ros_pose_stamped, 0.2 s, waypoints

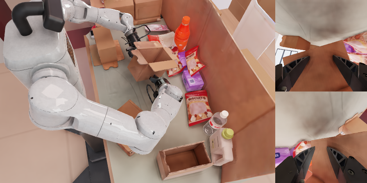R 455 71 110, 10 84 -54, -78 40 48, 38. L 407 209 125, 18 -91 -37, 95 26 -17, 83. Camera 159 -496 993, 15 49 -86, 96 -28 0
right_pose: {position: {x: 0.4546, y: 0.0709, z: 0.1104}, orientation: {x: -0.361, y: 0.798, z: 0.412, w: 0.251}}
right_gripper: {position: 0.0376}
left_pose: {position: {x: 0.4069, y: 0.2087, z: 0.1252}, orientation: {x: 0.462, y: 0.687, z: -0.394, w: 0.399}}
left_gripper: {position: 0.0827}

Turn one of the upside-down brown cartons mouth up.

right_pose: {position: {x: 0.4510, y: 0.0797, z: 0.1027}, orientation: {x: -0.368, y: 0.794, z: 0.406, w: 0.264}}
right_gripper: {position: 0.0395}
left_pose: {position: {x: 0.4123, y: 0.2063, z: 0.1178}, orientation: {x: 0.507, y: 0.664, z: -0.362, w: 0.414}}
left_gripper: {position: 0.0824}
